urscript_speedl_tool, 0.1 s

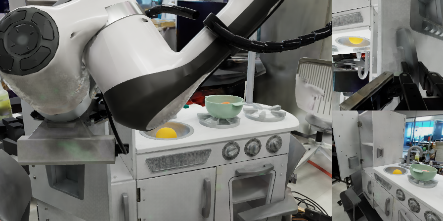R -158 217 642, -6 52 85, -100 0 -7, 18. Camera 376, 0 30 96, 100 0 0

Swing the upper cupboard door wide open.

speedl(in_tool([0.044, 0.106, -0.066, 0.21, -0.01, 0.07]), a=5)
rq_move(254)
